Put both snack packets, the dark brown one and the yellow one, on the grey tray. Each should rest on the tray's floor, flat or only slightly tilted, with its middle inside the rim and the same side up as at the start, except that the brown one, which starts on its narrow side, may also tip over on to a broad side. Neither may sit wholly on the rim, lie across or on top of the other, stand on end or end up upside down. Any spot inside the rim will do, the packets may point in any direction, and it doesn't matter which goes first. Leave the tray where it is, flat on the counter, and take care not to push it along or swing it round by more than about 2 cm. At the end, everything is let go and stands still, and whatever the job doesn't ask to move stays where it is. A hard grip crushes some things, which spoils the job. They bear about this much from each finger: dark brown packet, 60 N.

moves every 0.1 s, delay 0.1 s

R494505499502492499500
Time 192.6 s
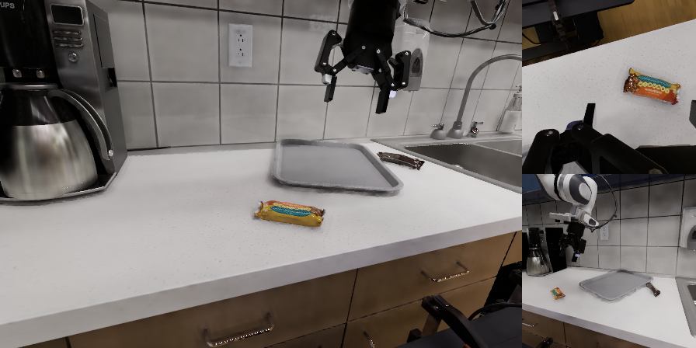C521 R537516361485593468402482493087e596406283

R488511498504484498500
R482516497507477498500
R479519498508474497500
R478520499509472498500
R480520501509472498500
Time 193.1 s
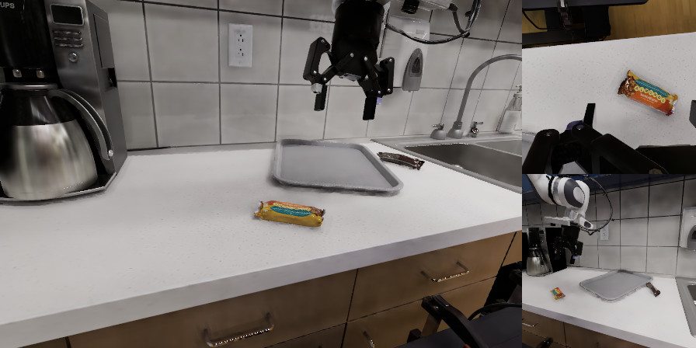C521 R532521358494595471406485470087e594406285

R481519502509472499500
R481519502509472499500
R482520501509472500500
R482520501509472501500
R483521500509471501500
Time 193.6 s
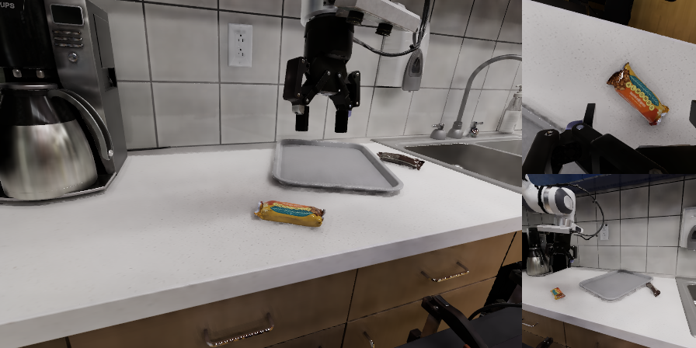C521 R524528358502598480422489439087e590407288

R484522500509471502500
R484523500509471502500
R485523500508472503500
R490516501506480502500
R493516501506481502500
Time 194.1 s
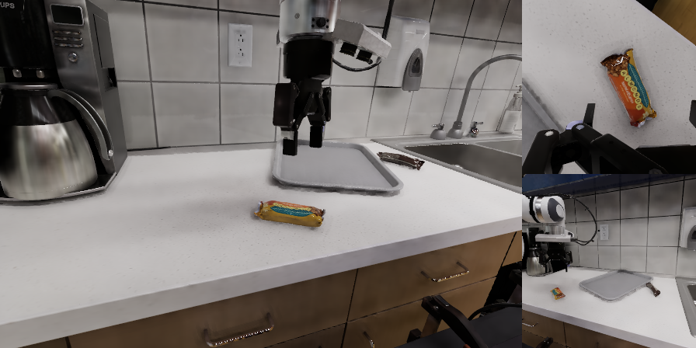C521 R517536357504599490446494416087e587408290

R494515502506482502500
R494515502506482502500
R496511501504486502500
R497510501504488502500
R499508502504489502500
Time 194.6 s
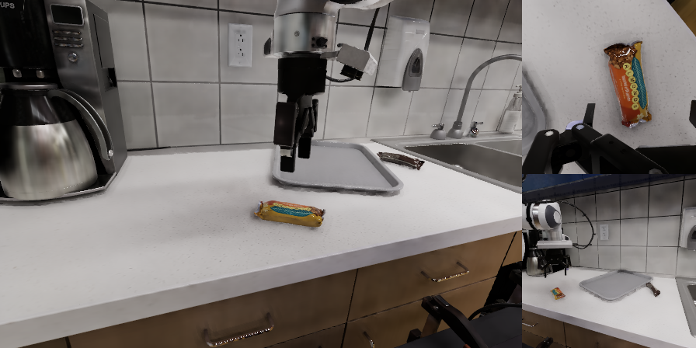C521 R515541357502600495462496408087e585408292

R499509502504488502500
R499510501504488502500
R499510501503488502500
R499509501503490501500
R499506501503493501500
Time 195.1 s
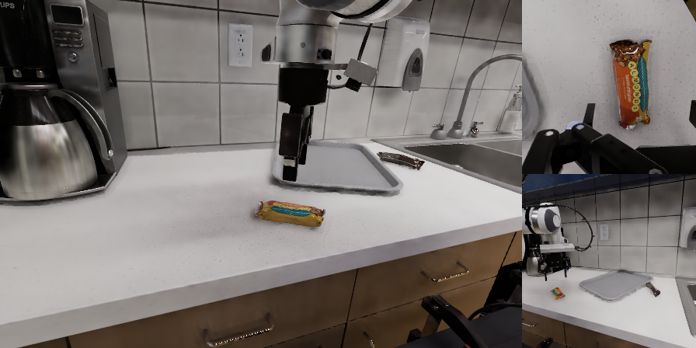C521 R515544357500600498473498404087e585409292

R499503501502495500500
R499501501502496500500
R499500501502497500500
R499500502502498500500
hold
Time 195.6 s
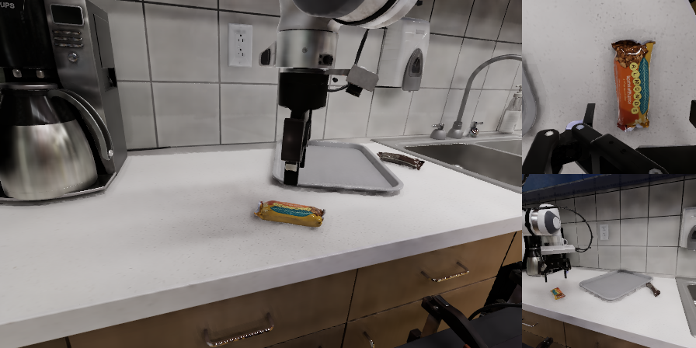C521 R515545357500600498475499403087e584409293

hold
hold
hold
hold
hold
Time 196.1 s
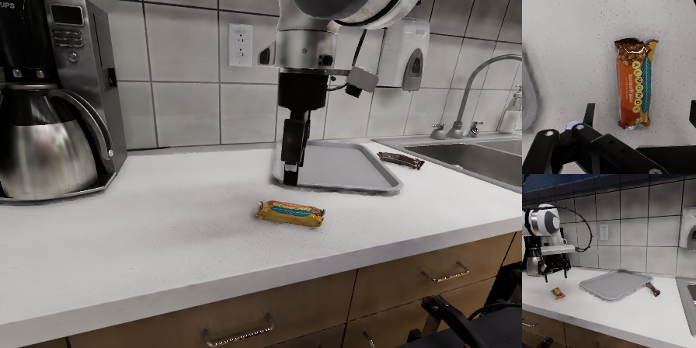C521 R515545357500600500477500403087e584409293

hold
R500512499500500500494
R500522499500500500494
R500523499
R499526499499501500495
R498524500499502500495
R498522501
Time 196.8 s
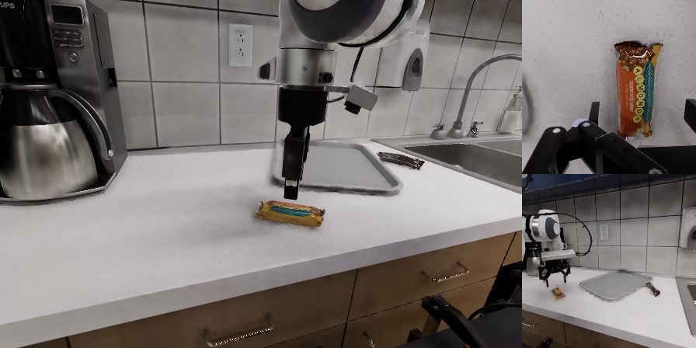C521 R515552357499600500478500402076e582410297

R499519501
R500514502
R500511502500502500494
R500509503500502500494
R500509503
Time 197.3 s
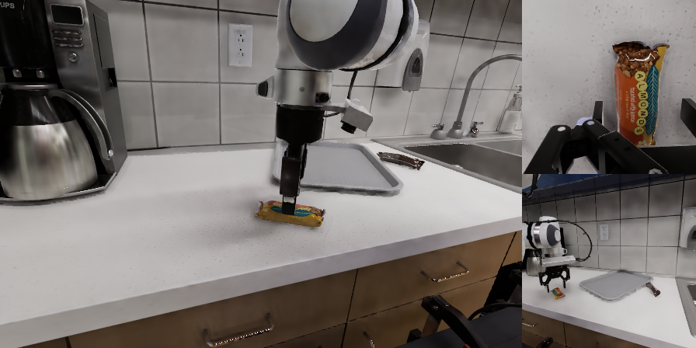C521 R515558356499600499479499402070e579412301

R501510503
R501509503
R501508503
R502505504
R502503504501503499494
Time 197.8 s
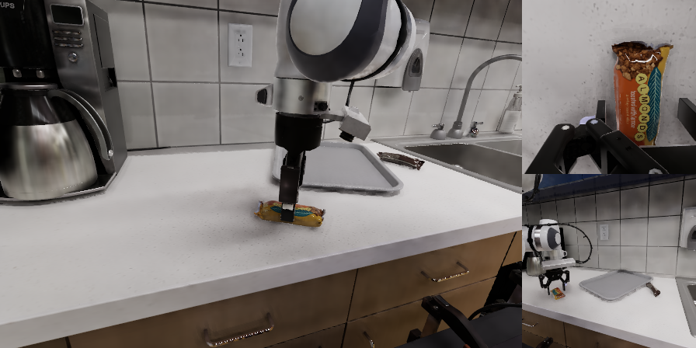C521 R514560356499600499479499402070e578413302

R502502504501503499494
R501502504501502499491
R501502503
R501502503500502500460
R500501502500502500460
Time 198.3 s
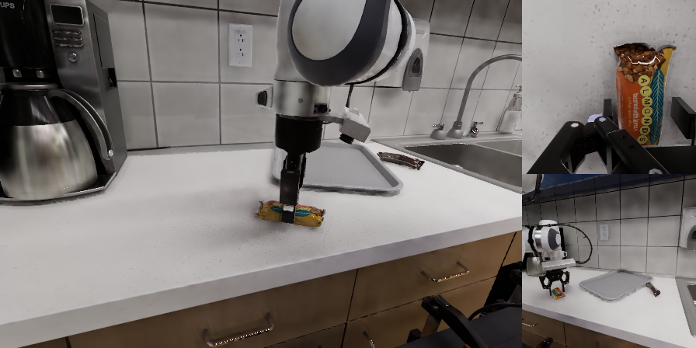C521 R515561356500600500478500402058e577413303

R500501502500502500460
R500500502500501500460
R499500501500501500462
R500500501500501500466
R500501501500500500466
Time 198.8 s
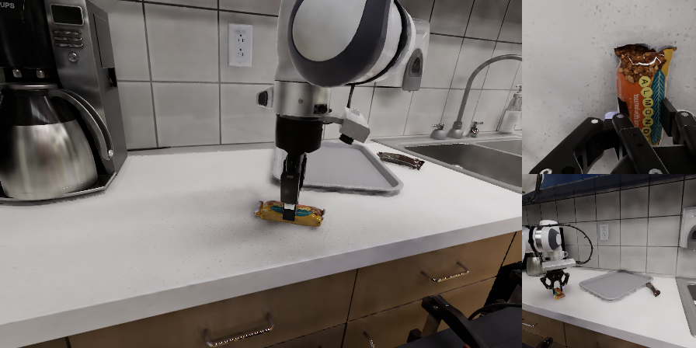C521 R515561357500600500477500403033e577413303

R500501500499500500466
R500501500
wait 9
R501487501
R502474502
R508464510
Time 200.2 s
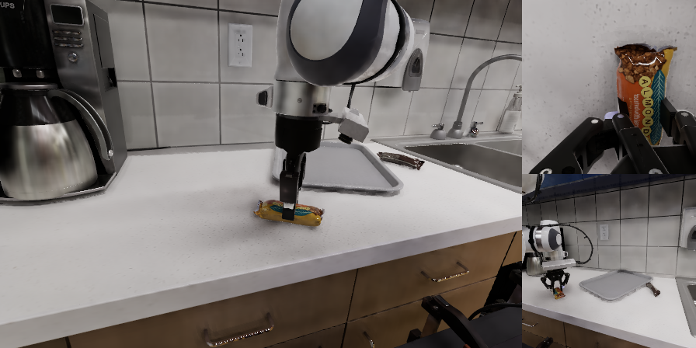C521 R514560357499600499476499403033e578413302

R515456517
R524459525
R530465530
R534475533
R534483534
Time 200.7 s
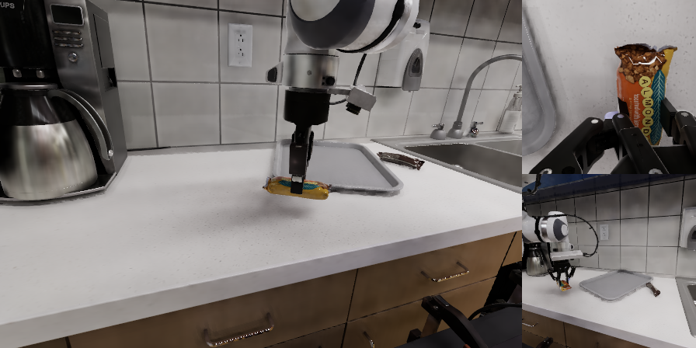C521 R521550367499600499476499403027e582411300

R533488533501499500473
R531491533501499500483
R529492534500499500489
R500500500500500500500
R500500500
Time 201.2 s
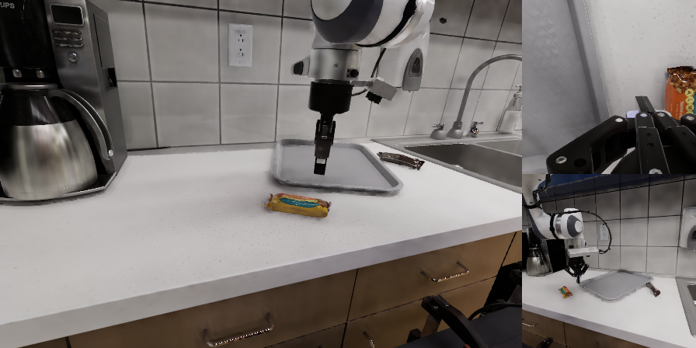C521 R532549380499600500476500403000e585411302

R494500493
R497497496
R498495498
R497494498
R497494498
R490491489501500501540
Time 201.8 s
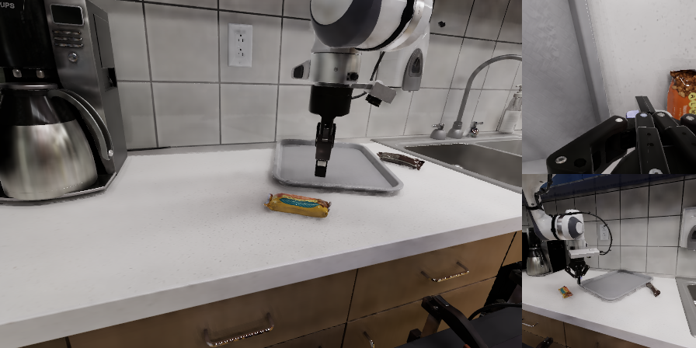C521 R531550379500600499477499403000e584411302

R482487480501499500540
R477485474502499500540
R478484471502499500540
R484484472501499499540
R493487478501500499540
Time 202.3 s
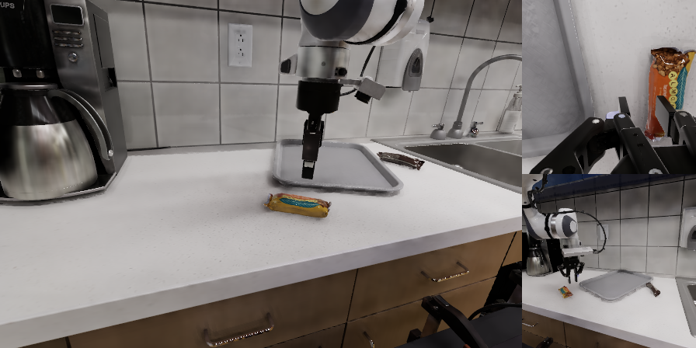C521 R522548373498600500479500402041e583411300

R497489481501501499540
R499490483501501499537
R500491484500501499527
R500491484500500499518
R499491485500500499508
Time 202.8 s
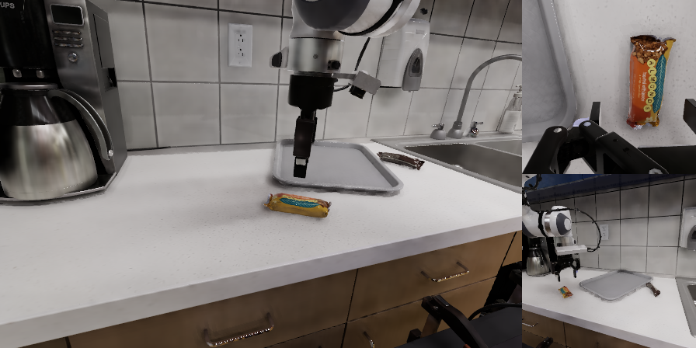C521 R519546369498600500480500402087e584410298

R499492484
R499492484
R501492486
R503493488
R505494491
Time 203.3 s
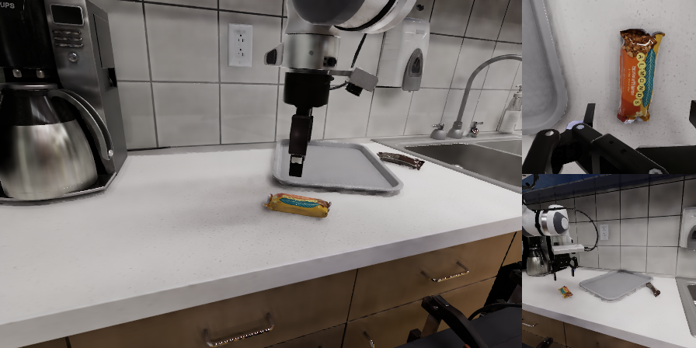C521 R517545367498600500481500402087e584410296

R506494492
R505495492
R505495492
R505495493
R503495494
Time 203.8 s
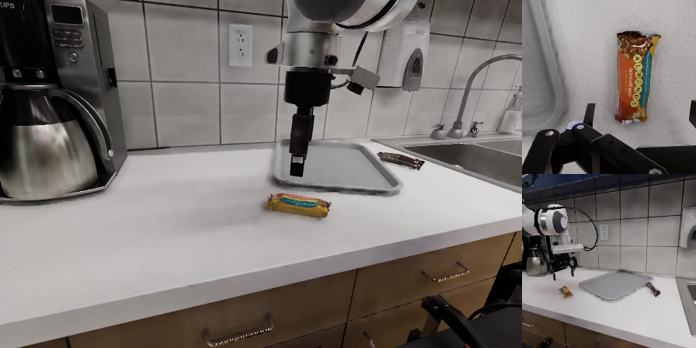C521 R518544365499600500480500402087e584409295

R502497496
hold
hold
R499502501
R499502502
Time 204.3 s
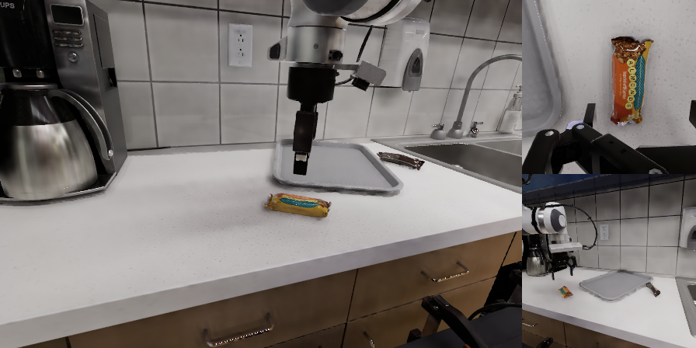C521 R519543364499600500479500402087e585409293

R499502502
R499502502
R499502502
R499502502
R499502502
R499502502
R499501502
R498501502
R498500503
R498500503
R499499502
R499500502
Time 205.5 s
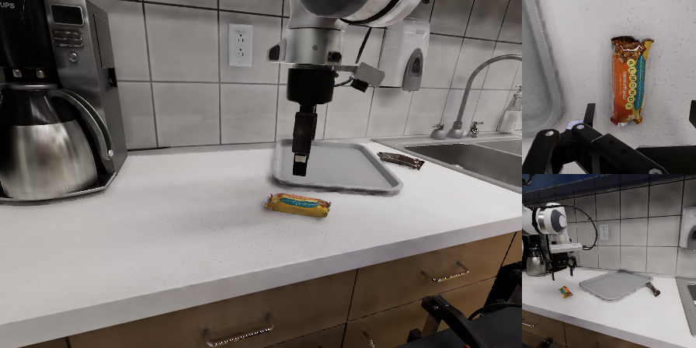C521 R519543364499600500479500402087e585409294

hold
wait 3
R502513502500503500495
R503525503500505499495
R503526503500505499500
R503530504501504499494
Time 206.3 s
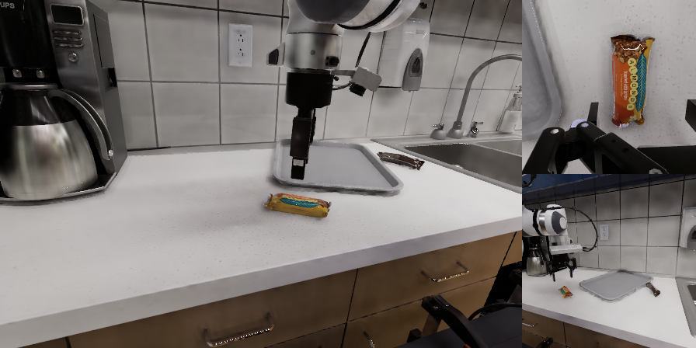C521 R518547364499600499476499403082e584410296

R503528504501502499494
R503525504
R503521504
R503514504
R503511504502501500495
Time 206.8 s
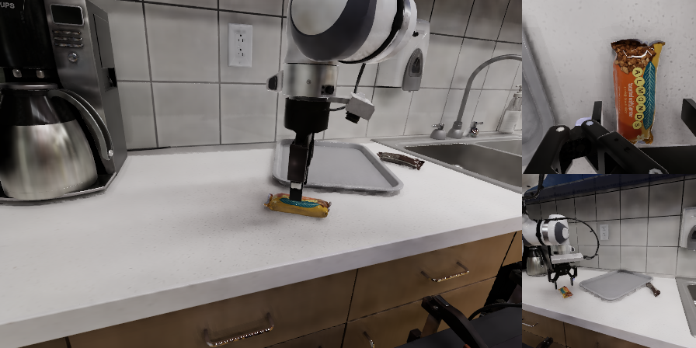C521 R519556365500600498475498403076e580412302

R502509504502501500495
R502509503
R503510503
R503511503
R503509503
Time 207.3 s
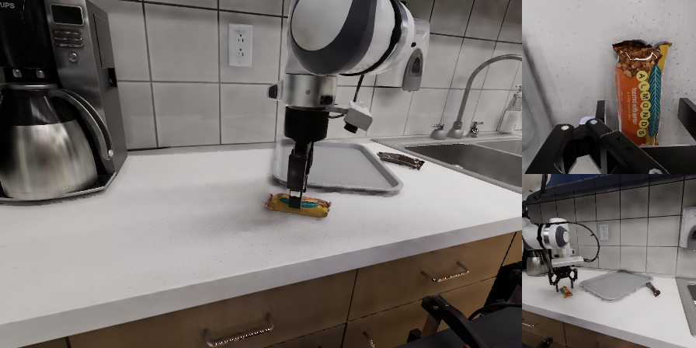C521 R519559365499600499474498404071e579413305

R502506502
R502504502502500499493
R502502502502500499493
R502501503502500499491
R501501503
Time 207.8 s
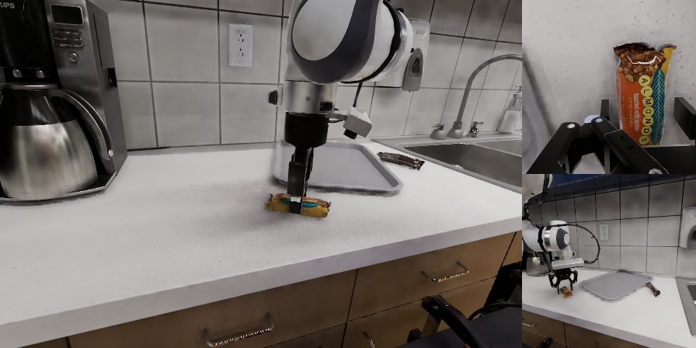C521 R519561365500600499473499404063e578414306

R501501503502500500460
R501501502502500500460
R501501502502499500460
R502501501501499500460
R502500500501500500463
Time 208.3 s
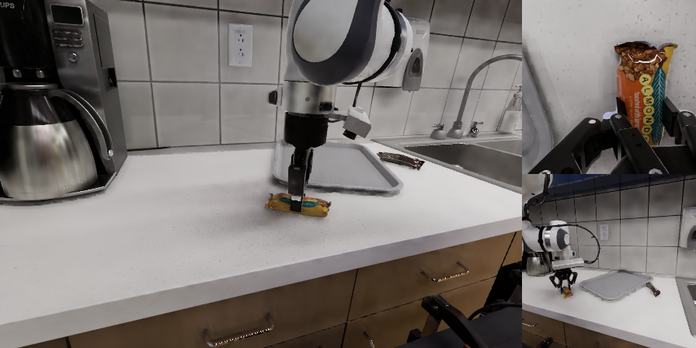C521 R519561366500600500474500404033e578414306

R502501500500500500466
R502501499500500500466
R502501499500500500466
R502501499
R502501499
R502501499
R502501499
R502501499
R502501499
R502501499
R502501499
R502501499
R502501499
R502501499
R502501499
R503488500
R503475501
R509465507
R515457513
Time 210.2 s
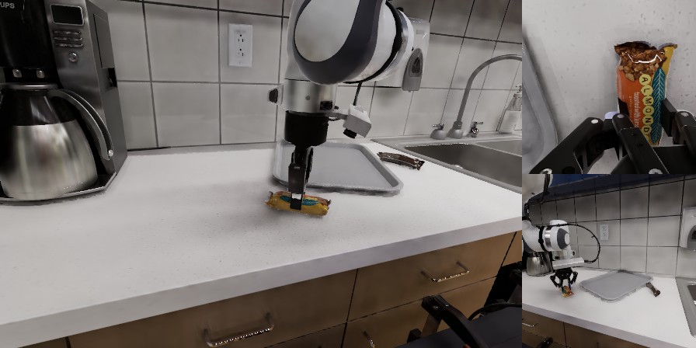C521 R519559367499600501473501404033e579413305

R522458521
R526464527
R528474530
R527482531497499500490
R526488531497498500490
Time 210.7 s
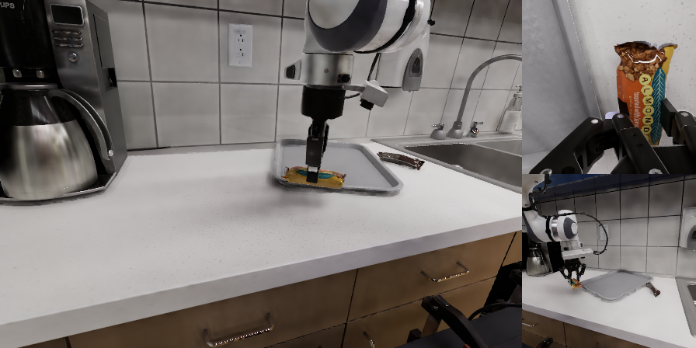C521 R530550378501600503472503404033e584411302

R524491531497498501490
R523493533497498501490
R522495534496498501490
R522496535496498501490
R521496535496498501490
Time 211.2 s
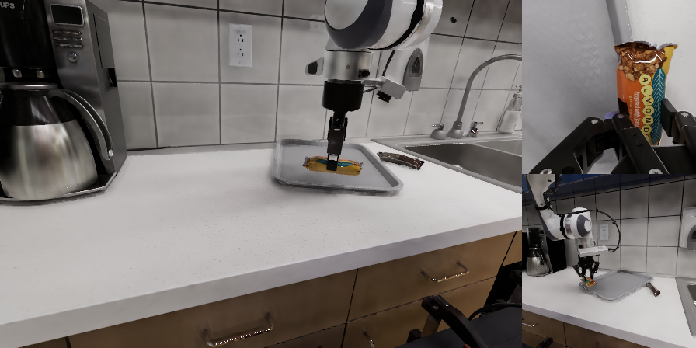C521 R542548391501600504472504404033e586412306

R520497536496498501490
R520498536496498502490
R519503535496499502490
R517506533496499502490
R510506524496498502490
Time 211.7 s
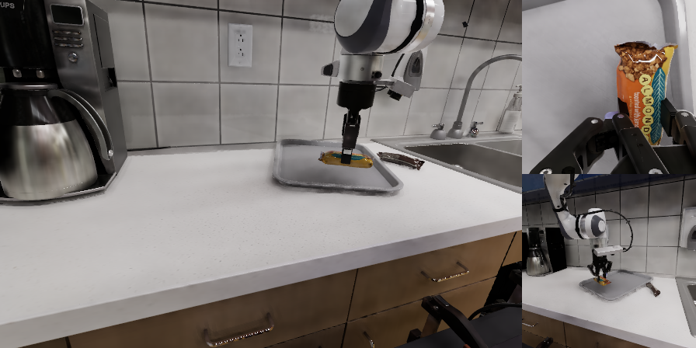C521 R553549404502600504472504404033e587414312

R504510518496498502490
R499512513496498502490
R497513510497498502490
R496511510497498503490
R495507509498498503490
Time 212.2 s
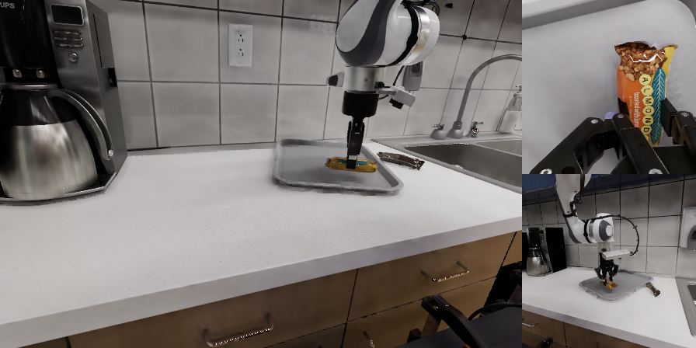C521 R557555408503600501473502404033e586418318

R494505508499499503490
R493504507499499503490
R493505505499499503490
R493505505499499503490
R493505505499499503490
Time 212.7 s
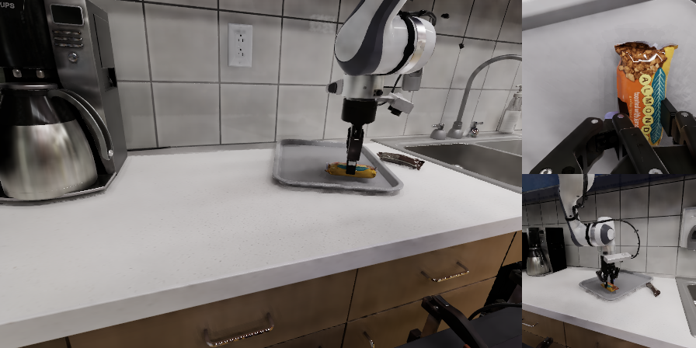C521 R557559409503600501473502404033e586419321

R493503505499499503490
R492501505499499503490
R492499505499499503490
R493499504499499503490
R493499504499499503522
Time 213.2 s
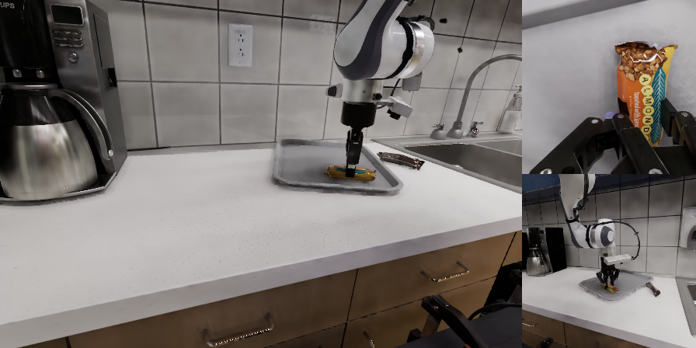C521 R557560409503600501473502404033e585420322

R493499504499499503522
R493499504499499503522
R495499503499499502515
R496499501499499501506
R498499499
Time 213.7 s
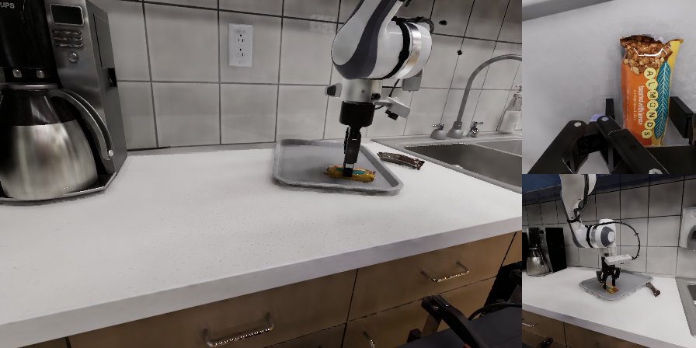C521 R555560411500600501474501404055e585421323

R499499497
R500498497
R501498497
R501498498
R501498498
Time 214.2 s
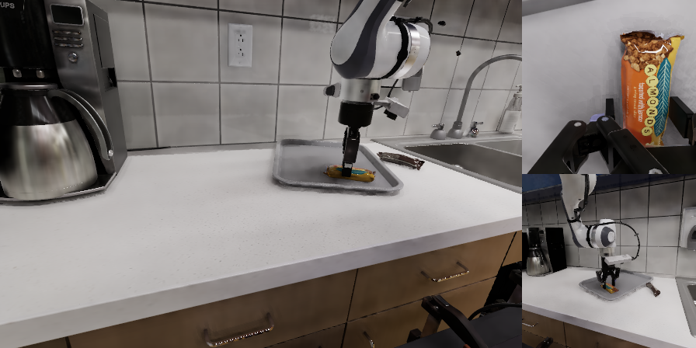C521 R555560410500600500474500403055e585421323

R501498499
R500499499
hold
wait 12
R501487499500500500532
R502473499500500500532
